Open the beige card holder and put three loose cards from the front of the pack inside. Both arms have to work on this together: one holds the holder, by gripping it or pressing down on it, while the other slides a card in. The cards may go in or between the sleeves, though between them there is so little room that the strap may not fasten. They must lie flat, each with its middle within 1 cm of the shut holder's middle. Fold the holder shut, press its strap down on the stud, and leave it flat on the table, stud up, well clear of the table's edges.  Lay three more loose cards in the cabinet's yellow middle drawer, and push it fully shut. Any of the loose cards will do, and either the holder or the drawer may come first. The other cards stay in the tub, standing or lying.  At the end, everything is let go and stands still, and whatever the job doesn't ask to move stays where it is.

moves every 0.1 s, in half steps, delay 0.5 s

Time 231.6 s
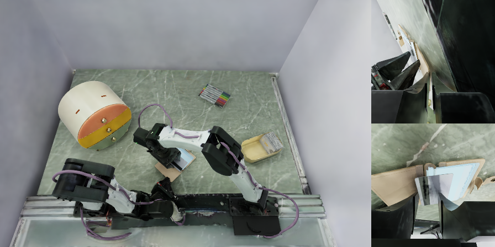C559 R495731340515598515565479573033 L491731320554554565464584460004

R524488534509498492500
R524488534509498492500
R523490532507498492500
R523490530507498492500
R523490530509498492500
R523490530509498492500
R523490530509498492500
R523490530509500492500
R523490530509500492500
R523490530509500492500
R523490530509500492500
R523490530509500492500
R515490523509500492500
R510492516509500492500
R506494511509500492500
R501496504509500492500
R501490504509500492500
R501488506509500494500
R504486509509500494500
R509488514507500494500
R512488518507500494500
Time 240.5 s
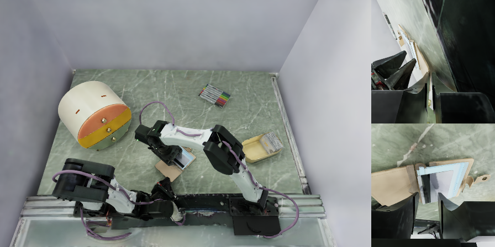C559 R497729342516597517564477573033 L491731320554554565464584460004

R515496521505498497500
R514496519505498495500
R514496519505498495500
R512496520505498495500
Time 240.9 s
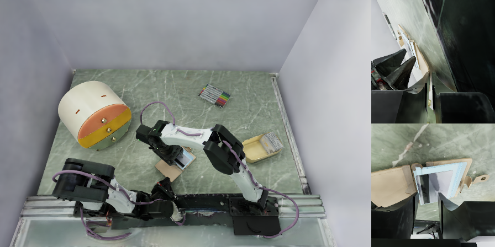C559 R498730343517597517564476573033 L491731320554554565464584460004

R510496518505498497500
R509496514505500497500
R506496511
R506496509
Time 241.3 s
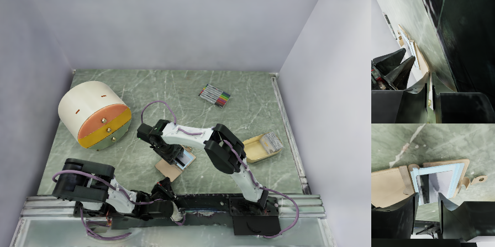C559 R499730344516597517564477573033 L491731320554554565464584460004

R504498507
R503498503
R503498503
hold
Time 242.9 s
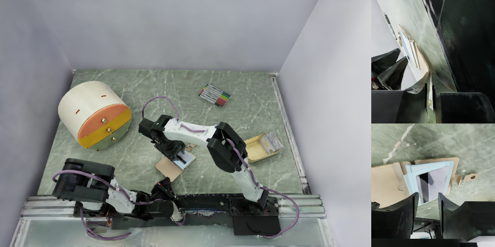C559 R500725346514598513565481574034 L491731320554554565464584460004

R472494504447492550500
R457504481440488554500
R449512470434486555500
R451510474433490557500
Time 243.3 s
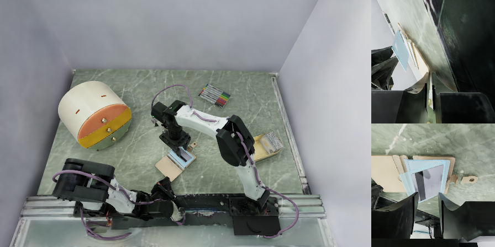C559 R503722352498600495568505573035 L490731320553554566463584461004

R454514475437494557500
R452516469440494556500
R449516462447494550500
R444508461458496544500
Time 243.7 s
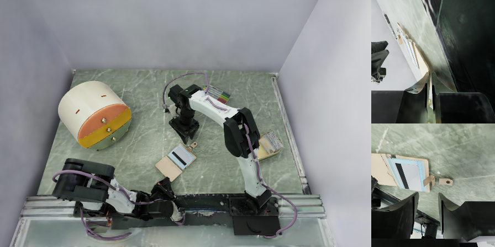C559 R508719361484597482567524570034 L490731320553554565463584461003

R441502462467498536500
R441500462472500533500
R441504464471502529500
R443510461471502529500
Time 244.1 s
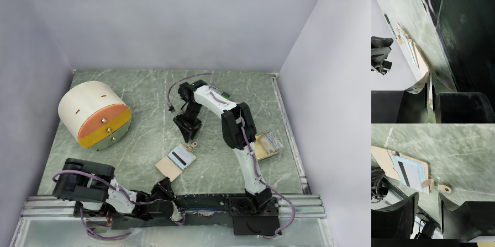C559 R509723363469588463560548564034 L490731320553554565463584461003

R443514461471504527500
R445514463473504524500
R449512464474504522500
R452512465476504522500
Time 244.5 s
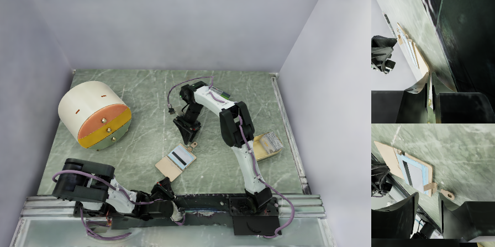C559 R508724362464582456554557562034 L490731320553554565463584461003

R454512465476504520500
R454512467476502520500
R454510467476504520500
R457506470478504519500
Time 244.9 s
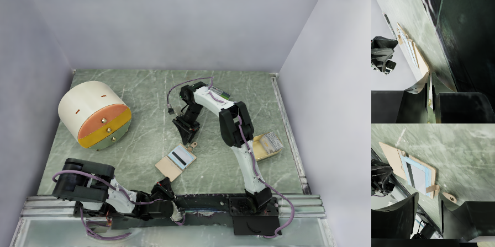C559 R507724361462580454553560560034 L490731320553554565463584461003

R460496476483504518500
R466484483487504517500
R475482487491504514500
R484486493492504512500
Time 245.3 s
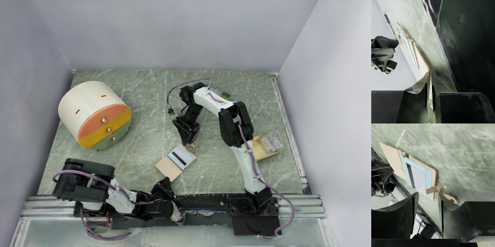C559 R506725360461579452552562559034 L490731320553554565463584461003

R491490496495504507500
R496494499
hold
hold
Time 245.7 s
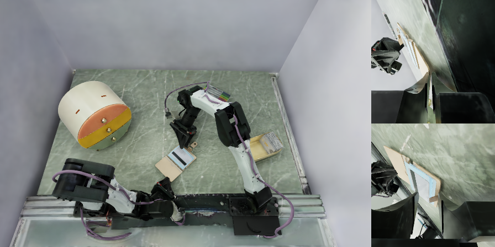C559 R503727358458574448550567555034 L490731320553554565463584461003

R502498502
hold
hold
R501496504
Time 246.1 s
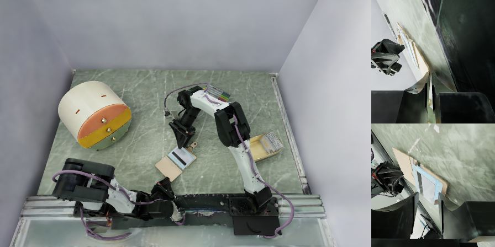C559 R501726357454571447547570553034 L490731320553554565463584461003

R501496504
R500496502
R500496502
R500496502
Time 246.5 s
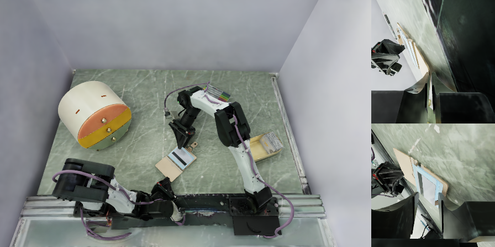C559 R501726356454571446548571552034 L491731320553554565464584460003

R500500500
R500502500500500498500
R497502497
R497502497
R497502497
R497502497
R497502497
R497502497
R497502497
R497502497
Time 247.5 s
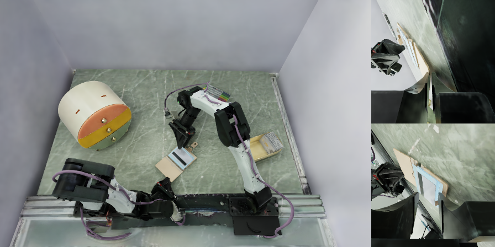C559 R501726356454571447548571552034 L491731320553554565464584460003

R499502496
hold
hold
hold
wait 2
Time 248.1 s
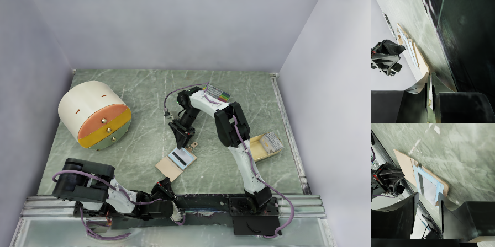C559 R500726356454571446548571552034 L491731320553554565464584460003

R502502502
R502504500
R497504497
R494502493
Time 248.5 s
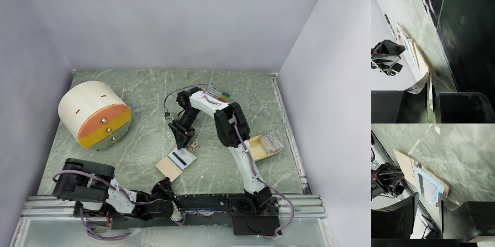C559 R500727356454571446548571552034 L491731320553554565464584460003

R492500490
R489498486
R484494483
R481488479
R481480478
R481470478
R484472483
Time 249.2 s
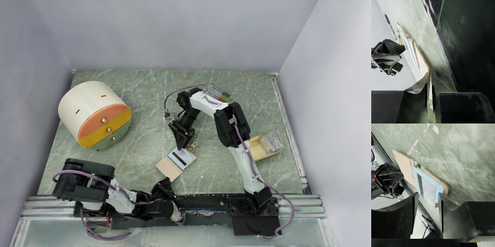C559 R500727356454571447549570551034 L491731320553554565464584460003

R490474490
R492478491
R492480491
R492480491
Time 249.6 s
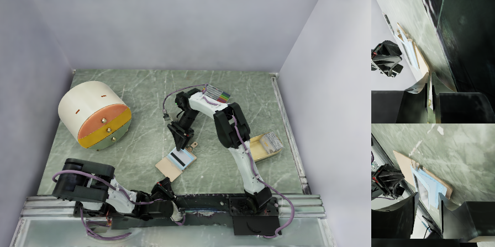C559 R499727354455572447549569553034 L491731320553554565464584460003

R492482491
R494482493
R494486493
R495492495
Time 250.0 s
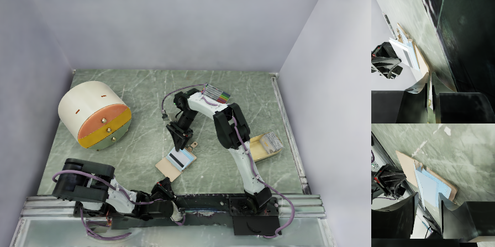C559 R498726353455572447549569553034 L491731320554554565464584460003

R498498502
R502502510
R503502512
R503502512
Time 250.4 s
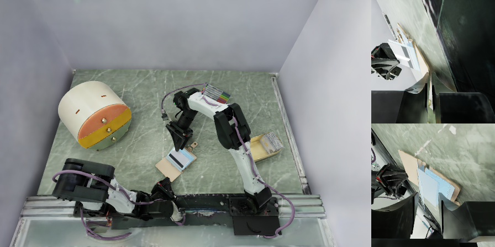C559 R498724352455572447549569553034 L491731320554554565464584460003

R502502510
R500502508
R499502506
R501504506
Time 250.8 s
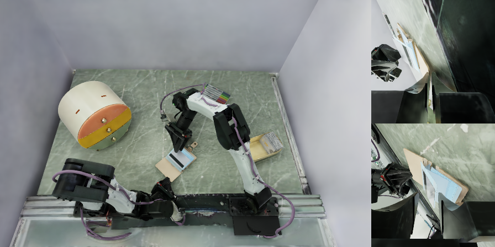C559 R497723351455570445548571551034 L491731320554554565464584460003

R501504506
R503504503
R492490493505500497500
R484478483511500496500
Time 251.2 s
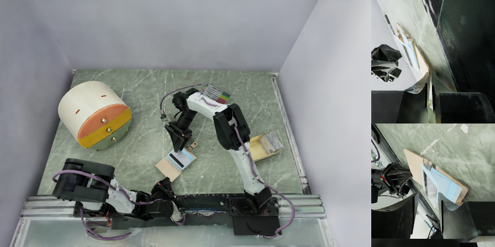C559 R497723351455570445548571551034 L491731320554554565464584460003

R476472473523498485500
R472470465533498474500
R472482457537498463500
R479502460538502457500
R489520468539506453500
R493528477543508452500
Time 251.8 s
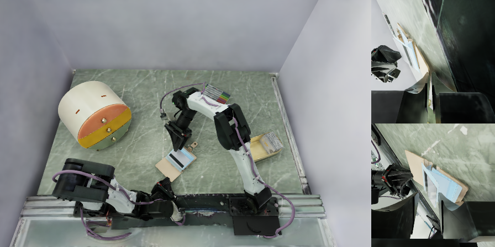C559 R496721352454572448549569553034 L491731320554554565464584460003

R491530479545508451500
R488528480548506455500
R482528483550506456500
R479528486552506458500
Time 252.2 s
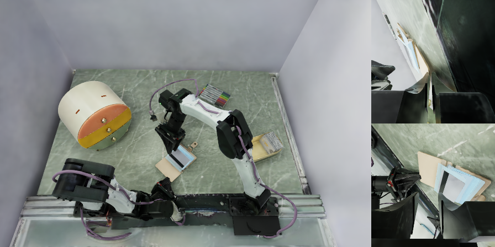C559 R490714345465585461554552566034 L491731320554554565464584460003

R486502493541508464500
R497482497528510469500
R541482510518518470500
R578488520512526469500
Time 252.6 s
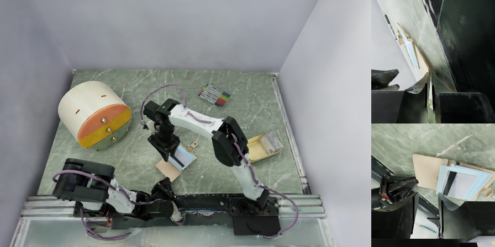C559 R487717339484596478562527574034 L491731320554554565464584460003

R600500519507530468500
R611496523508532472500
R610492525511534475500
R611496523513534477500
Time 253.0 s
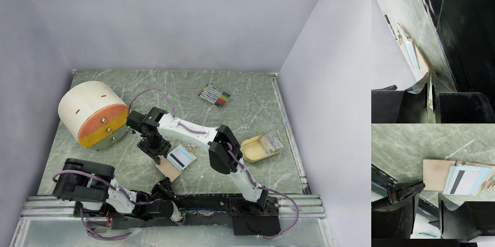C559 R481713336492600496563508577034 L491731320554554565464584460003

R586504518510526479500
R584510519510524479500
R585512523510526479500
R603514523511530475500
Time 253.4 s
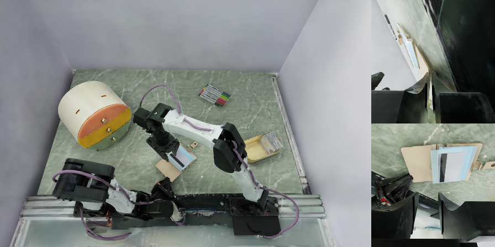C559 R492711339502600498574499568034 L491731320554554565464584460003

R583508523512524481500
R583506523512524481500
R585508523512524479500
R601512523511528477500
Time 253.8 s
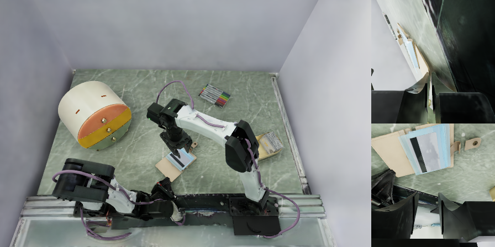C559 R504709341508600500582493557034 L491731320554554565464584460003

R586512520510524479500
R587510522509524477500
R586508520509524477500
R603510521509528476500
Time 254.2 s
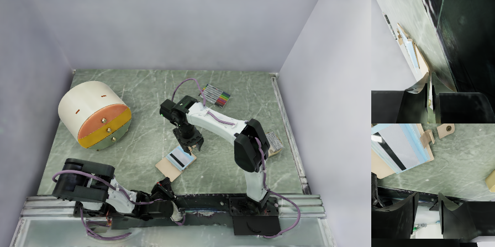C559 R516708344514599501588487545034 L491731320554554565464584460003

R589510516507524476500
R590508517509524476500
R591508515509522476500
R607510514506526472500
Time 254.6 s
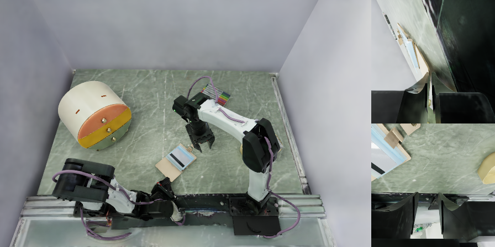C559 R527708347519598501593481533034 L491731320554554565464584460003

R591508513505522476500
R591506515507522474500
R592508511505522474500
R605508512504526472500
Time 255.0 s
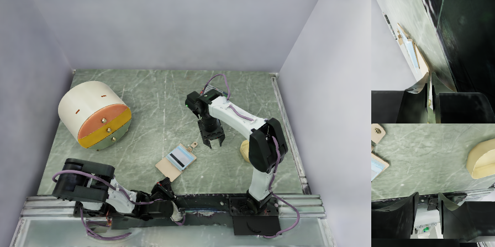C559 R539707350525597501595476519034 L491731320554554565464584460003

R590508509505522474500
R590506511505522474500
R592506509504522472500
R605506512504526472500
